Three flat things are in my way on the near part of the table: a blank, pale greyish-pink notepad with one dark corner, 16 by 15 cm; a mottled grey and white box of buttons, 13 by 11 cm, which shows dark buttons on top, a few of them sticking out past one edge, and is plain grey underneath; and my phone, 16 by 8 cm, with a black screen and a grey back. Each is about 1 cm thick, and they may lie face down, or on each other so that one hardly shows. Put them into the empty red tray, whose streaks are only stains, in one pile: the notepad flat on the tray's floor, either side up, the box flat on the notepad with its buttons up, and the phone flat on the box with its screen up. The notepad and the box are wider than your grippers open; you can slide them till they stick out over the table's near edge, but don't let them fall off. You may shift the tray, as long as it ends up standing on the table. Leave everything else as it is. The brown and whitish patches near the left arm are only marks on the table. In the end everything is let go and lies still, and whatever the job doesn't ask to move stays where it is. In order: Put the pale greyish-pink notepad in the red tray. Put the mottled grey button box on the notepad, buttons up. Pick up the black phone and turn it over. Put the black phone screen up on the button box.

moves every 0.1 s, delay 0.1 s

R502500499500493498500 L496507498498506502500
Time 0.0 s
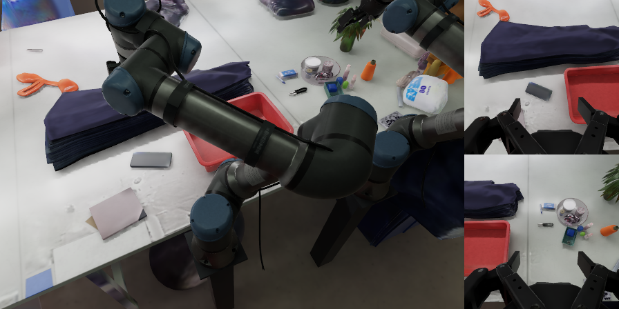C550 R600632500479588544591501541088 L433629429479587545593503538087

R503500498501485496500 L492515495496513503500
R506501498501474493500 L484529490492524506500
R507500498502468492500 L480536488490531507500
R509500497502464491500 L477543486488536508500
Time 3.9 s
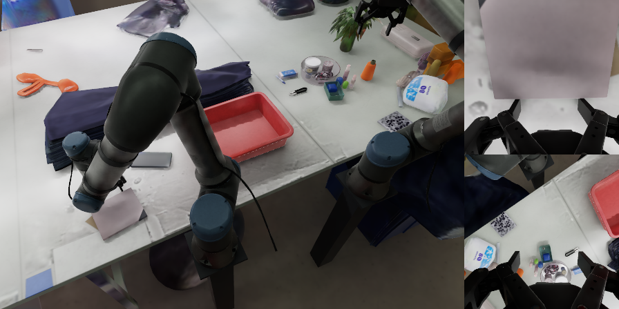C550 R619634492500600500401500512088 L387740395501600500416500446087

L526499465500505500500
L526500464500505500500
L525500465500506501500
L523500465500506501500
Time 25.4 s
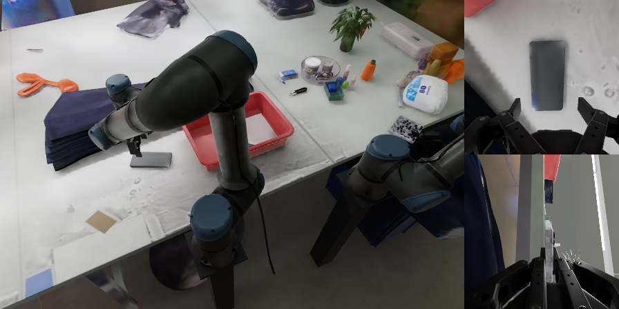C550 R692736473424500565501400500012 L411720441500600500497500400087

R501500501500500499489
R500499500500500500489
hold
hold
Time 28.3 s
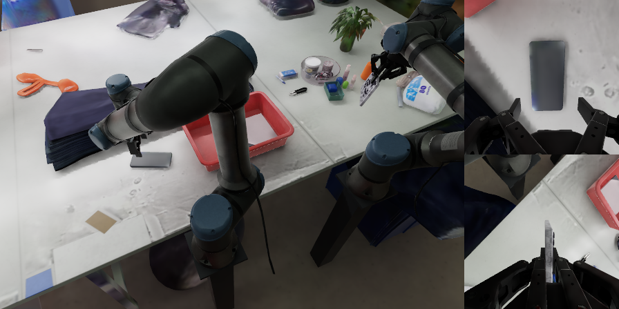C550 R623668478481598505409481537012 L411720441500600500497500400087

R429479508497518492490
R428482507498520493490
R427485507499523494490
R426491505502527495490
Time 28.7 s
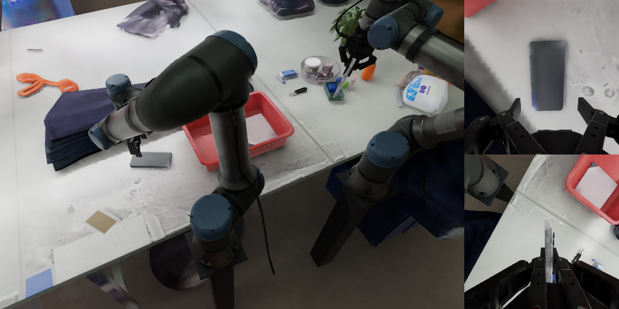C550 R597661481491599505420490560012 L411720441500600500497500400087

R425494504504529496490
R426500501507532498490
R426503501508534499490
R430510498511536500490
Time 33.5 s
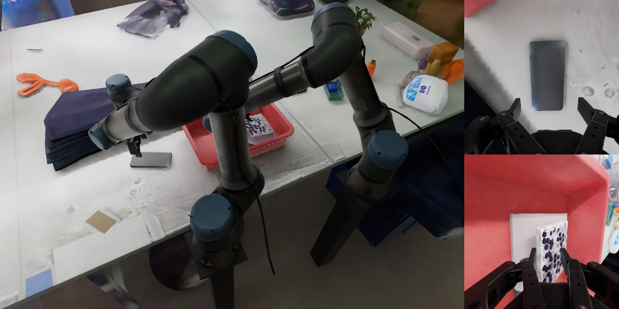C550 R513727480563572529566431530041 L411720441500600500497500400087

R489500494
R496500497
hold
hold
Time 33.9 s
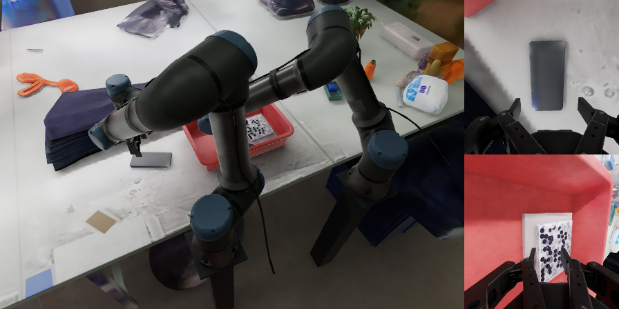C550 R511727479563572529566431530041 L411720441500600500497500400087

hold
L500515499
L501530499
L501542499
L501542499
L501534499
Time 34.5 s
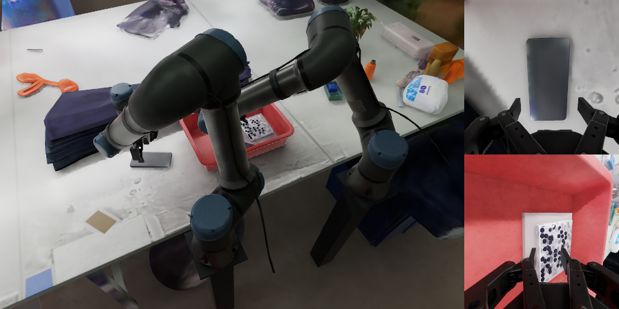C550 R511727479563572529565431530041 L411732440500600500497500400087

L501526499
L500512500500500500460
L500506500500500500460
L500500500500500500460
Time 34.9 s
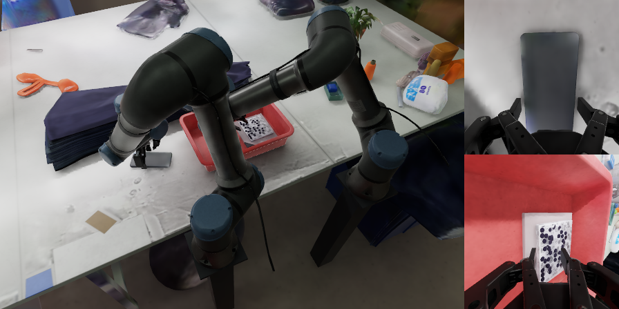C550 R511727479563572529565431530041 L411738440500600500497500400076

L500500500500500500460
L500500500500500500460
L500500500500500500460
hold
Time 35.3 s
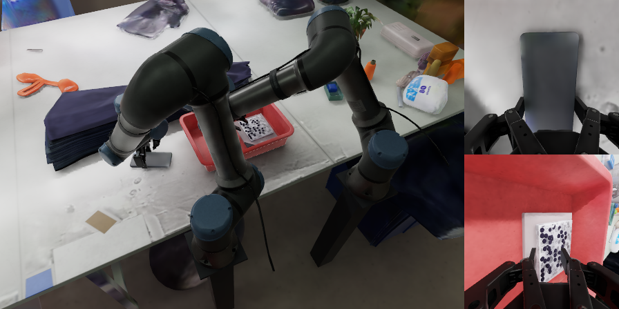C550 R511727479563572529565431530041 L411738440500600500497500400076

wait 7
R498486499500500501500 L501484500499499499490
R496472499500499503500 L502469501499498498490
R492463500497497515540 L509447505494493488490
R490465501495494527540 L517439507489488478490
R490466502493492536540 L523430511485484471490
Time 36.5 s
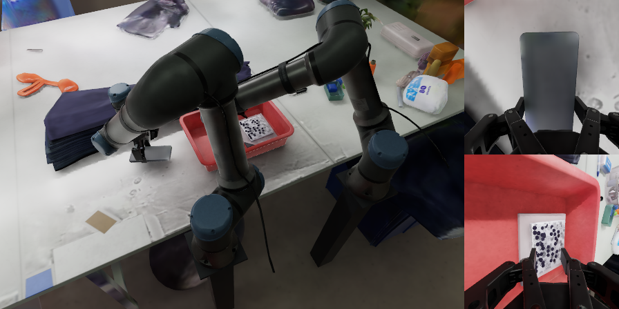C550 R508716478549582529575444535053 L415723441515599493504492400076

R490466502493492538536 L526431511485483469490
R490465503492492539523 L532437514484483468490
R489465503492492539510 L536444515484482468490
R489465503492491539500 L543454519483483468490
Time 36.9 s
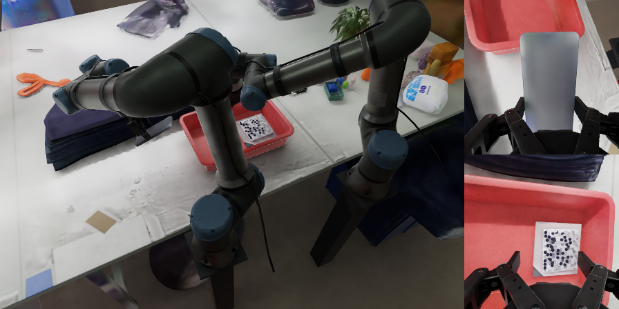C550 R504703479500598522588489547088 L426699446555581482518468407076

R488465502493491539500 L548459522484482468490
R487465502493491539500 L554467526484483468490
R486466503493492538500 L556471527484482468490
R485467504492492538500 L561477529484483468490
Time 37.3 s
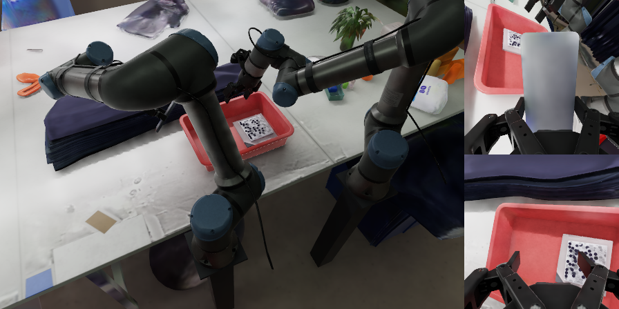C550 R499690480451586510575536555088 L445686455586548485518442421076

R484467504492492539500 L562479530484483468490
R482469503492491539500 L564483531484483468490
R481470503493491539500 L563484531484483468490
R482473504493492535500 L555487527486485473490
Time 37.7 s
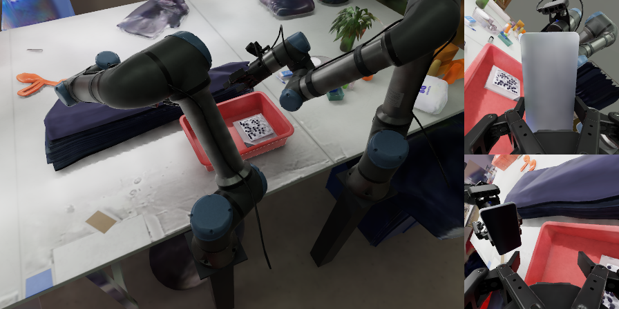C550 R493678481415552495541572556088 L469679466600507500505422438076

R483476504493493532500 L547489523488488477490
R487482504495495523500 L532493515492492484490
R490488503496497517500 L523495511495494489490
R495494502498499508500 L510498505498497495490
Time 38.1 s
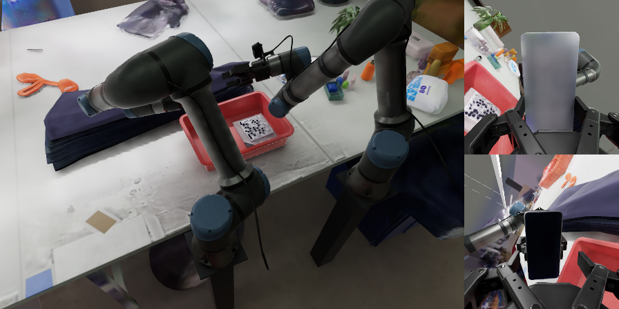C550 R488670482403520486510585552088 L482675473598484513493415448076

R498499501499500503500 L504499502
R500501501
hold
hold
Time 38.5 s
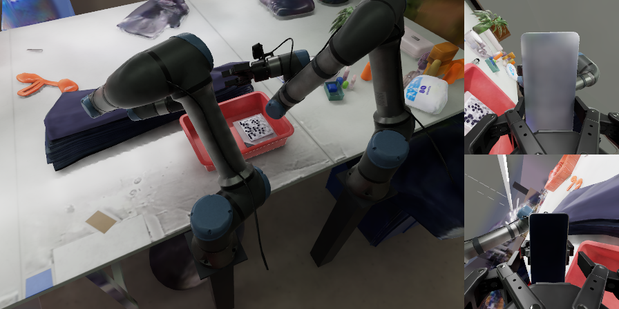C550 R487670482403518486508586551088 L483675473597482514492415448076

hold
R490502500
R480504499
R473506497
R474506497
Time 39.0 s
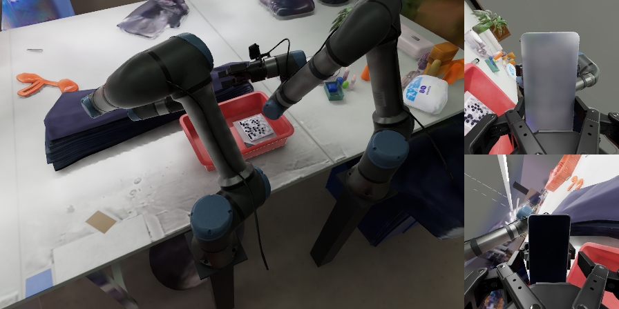C550 R482670481403517486508585552088 L483675473597482514492415448076

R479505497
R483504498
R491503499500500500460
R496502500500500500460
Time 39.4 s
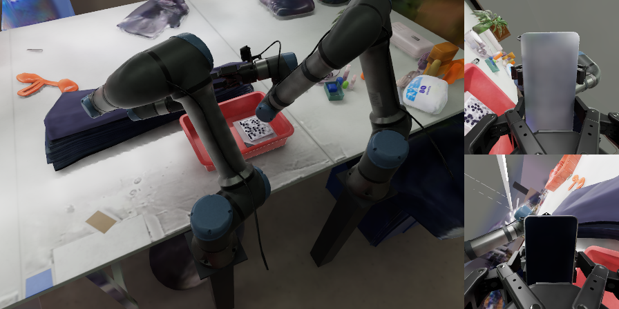C550 R475672481403517486508585552088 L483675473597482514492415448076

R500502500500500500460
R500501500500500500460
R500501500500500500460
R500501500500500500460
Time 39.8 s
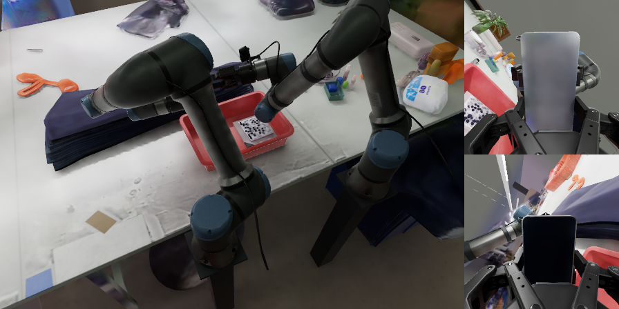C550 R475672481403518486508585552076 L483675473597482514492415448076

hold
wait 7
L500500500500500500514
L500500500500500500512
L500500500500500500512
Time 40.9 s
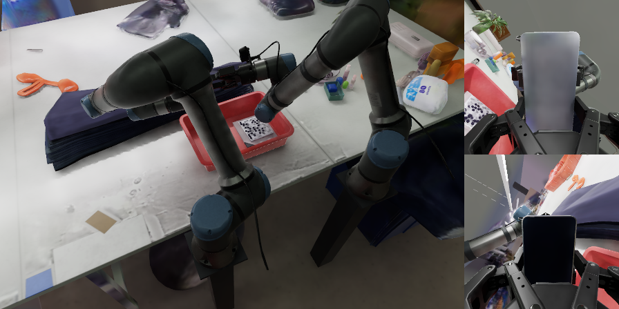C550 R475672481403517486508585552076 L483675473597482514492415448080

L500500500500500500508
hold
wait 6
R516497502 L486503498
R532495504500500499490 L472505496
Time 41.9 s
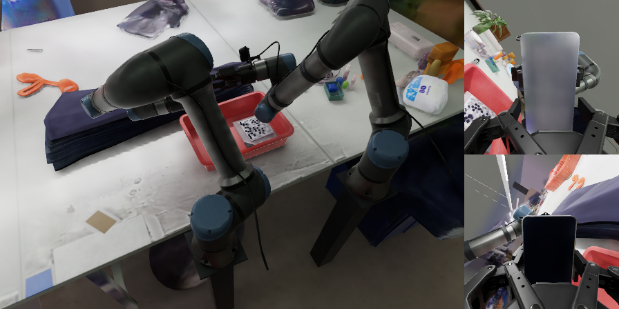C550 R476672481403518486508585551076 L482675473597482514492415448087

R547498506500501489490 L450503488
R549503506501502480490 L439498481
R544510504501504469490 L438491474
R535515503502505465490 L445487473
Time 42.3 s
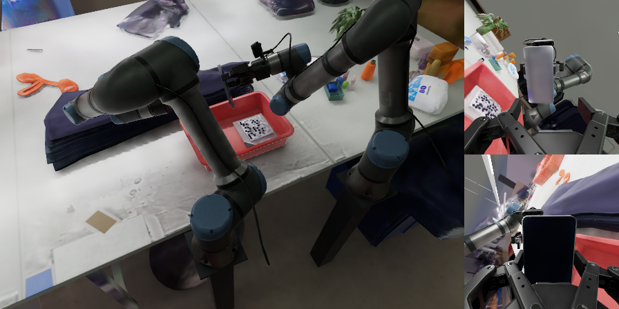C550 R493674483409539489528581551076 L462675467597482514492415448087

R531518501502506461490 L461488478
R531518501502505461490 L471490485
R530517501501505462490 L487495493
R530517501501505462490 L494498497
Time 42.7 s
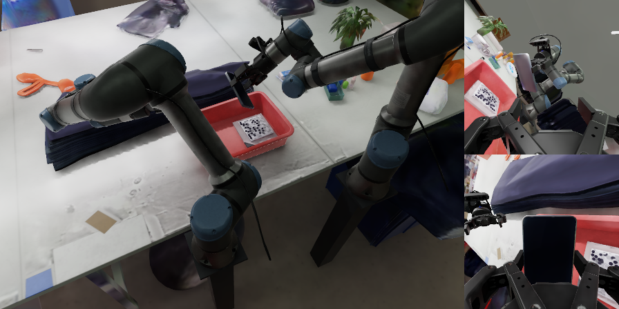C550 R505682483439579495568555549076 L451672461597482514492415448087

R531526501502505461490
R532534501502505461490
R528552502501505467490
R525564503501504473490
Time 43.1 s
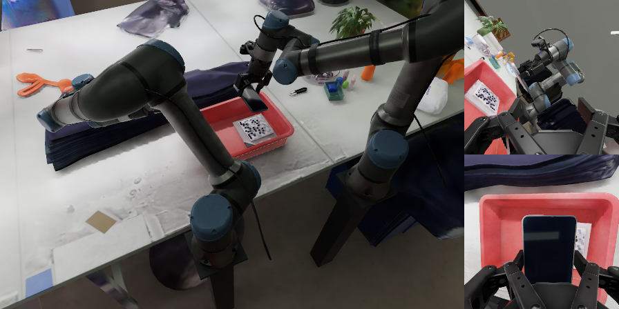C550 R516695484483599499588515544076 L451672461597482514492415448087

R517570503501503483490
R513567502500501489490
R506551501500501496490
R504536501
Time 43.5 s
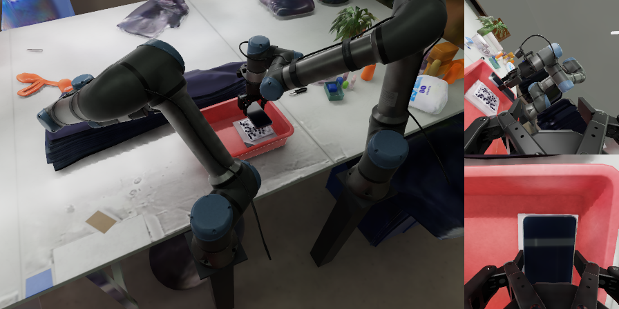C550 R522719485501600500591500542076 L451672461597482514492415448087

R502516501
R501507500
hold
hold
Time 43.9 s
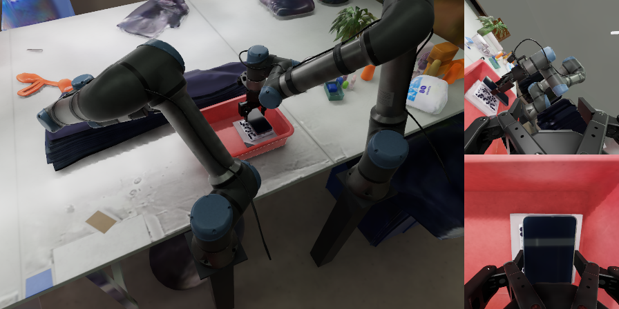C550 R522723485501600500591500542076 L451672461597482514492415448087

R500512501
R500525501
R500529500
R500523500
R500512500
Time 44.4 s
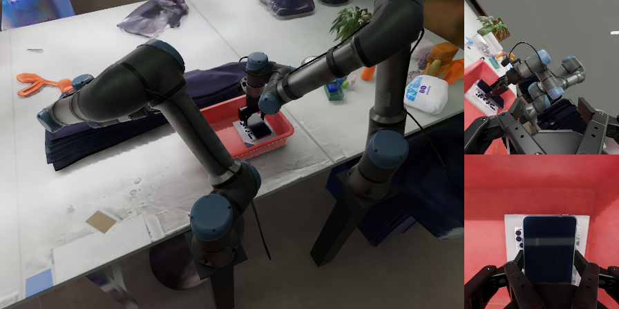C550 R522731485500600500591500542076 L451672461597482514492415448087

R500505500
hold
hold
R500500500500500500514
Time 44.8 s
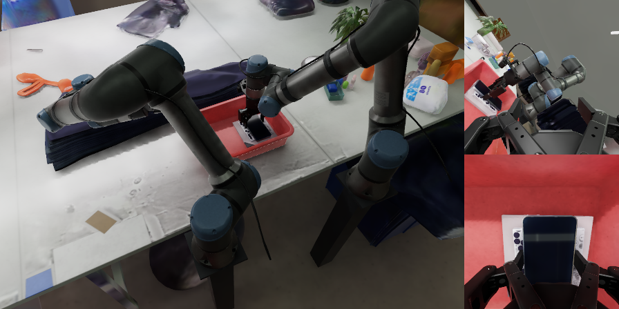C550 R522733485500600500591500542076 L451672461597482514492415448087

R500500500500500500513
R500500500500500500513
R500500500500500500511
hold
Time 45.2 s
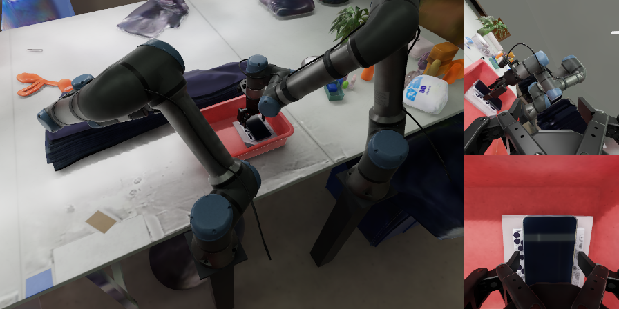C550 R522733485500600500591500542088 L451672461597482514492415448087

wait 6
R500485500
R500470500
R499445500
R499432500
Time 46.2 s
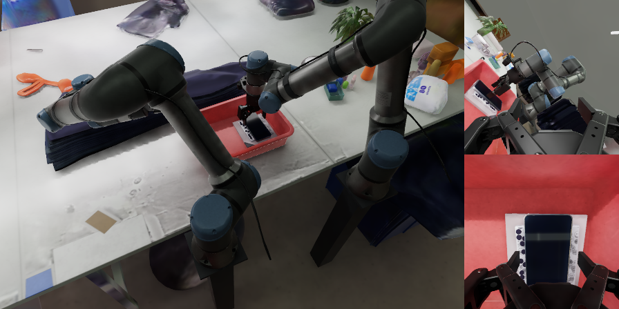C550 R522724485501600500591499542088 L451672461597482514492415448087

R499427500
R499433501
R499450501
R499463501
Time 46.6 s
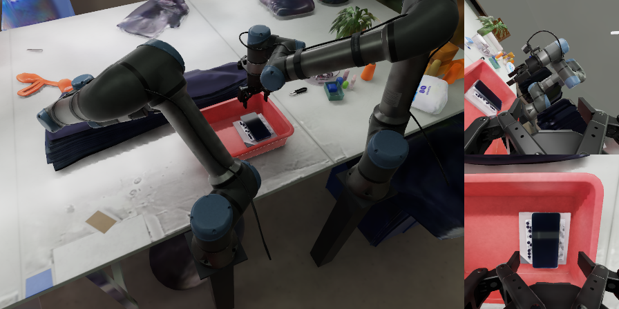C550 R522700485501600500591499542088 L451672461597482514492415448087

R500483500
R499491500
hold
hold
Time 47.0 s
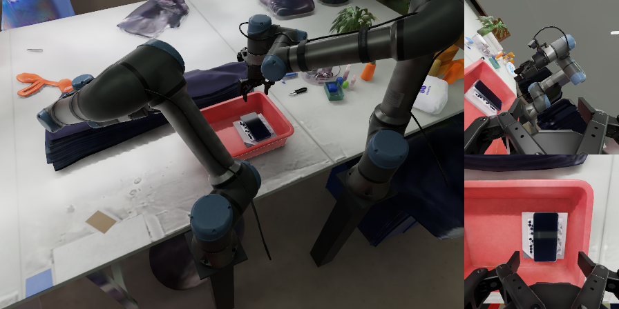C550 R522695485501600500591499542088 L451672461597482514492415448087

hold
hold
hold
hold
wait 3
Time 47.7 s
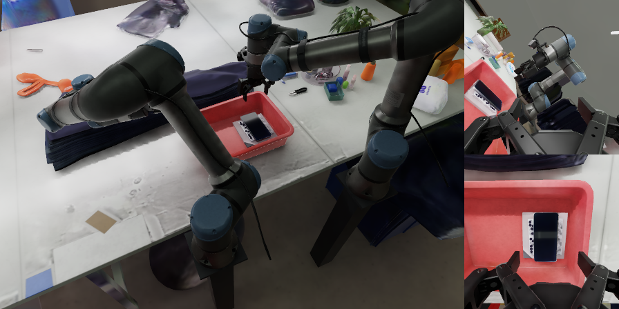C550 R522695485500600500591500542088 L451672461597482514492415448087

hold
hold
hold
hold
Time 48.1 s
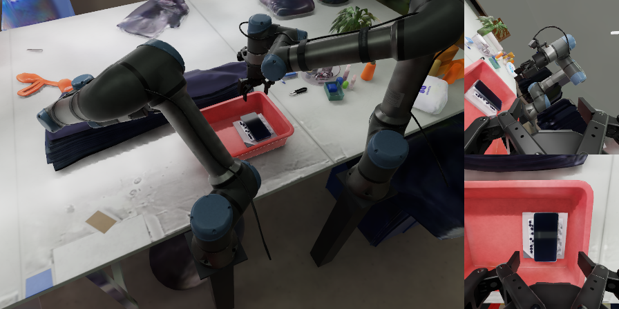C550 R522695485500600500591500542088 L451672461597482514492415448087

hold
hold
hold
hold
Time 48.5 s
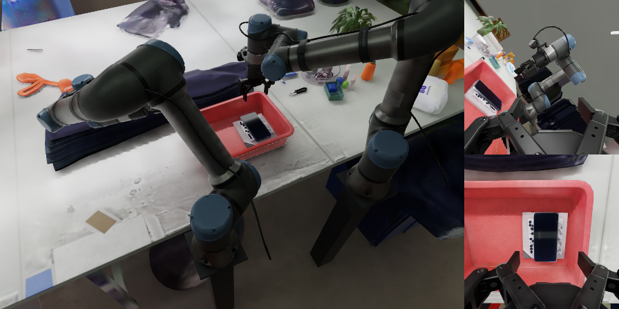C550 R522695485500600500591500542088 L451672461597482514492415448087

done
